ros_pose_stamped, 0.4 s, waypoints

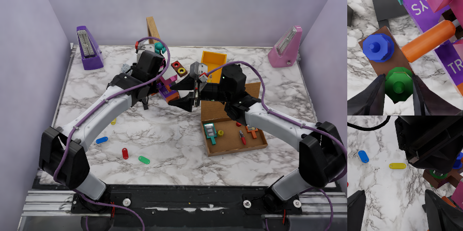R 294 54 259, 10 99 -4, 99 -10 13, 50. L 376 147 206, 77 3 -64, 4 -100 0, 22. Camera -175 60 936, 50 -1 -87, 0 -100 1
right_pose: {position: {x: 0.2937, y: 0.0542, z: 0.2592}, orientation: {x: -0.504, y: -0.518, z: -0.542, w: 0.429}}
right_gripper: {position: 0.0499}
left_pose: {position: {x: 0.3762, y: 0.1470, z: 0.2059}, orientation: {x: -0.905, y: -0.019, z: -0.425, w: 0.007}}
left_gripper: {position: 0.0215}

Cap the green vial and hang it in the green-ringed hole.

right_pose: {position: {x: 0.2937, y: 0.0542, z: 0.2593}, orientation: {x: -0.503, y: -0.518, z: -0.543, w: 0.429}}
right_gripper: {position: 0.0501}
left_pose: {position: {x: 0.3786, y: 0.1479, z: 0.1964}, orientation: {x: -0.908, y: -0.017, z: -0.419, w: 0.010}}
left_gripper: {position: 0.0098}
